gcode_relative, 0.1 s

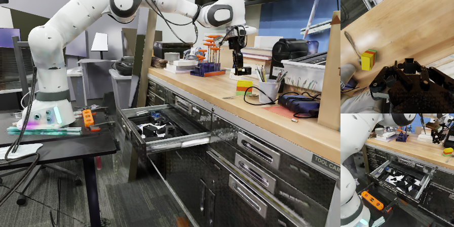R 816 -96 76, 16 -1 -99, 40 91 6, 57. Camera 135 -1100 257, 30 90 -31, 95 -32 0

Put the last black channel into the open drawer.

G91 G1 X0.5 Y0.0 Z-0.4 A0.0 B0.0 C0.0 S17.1
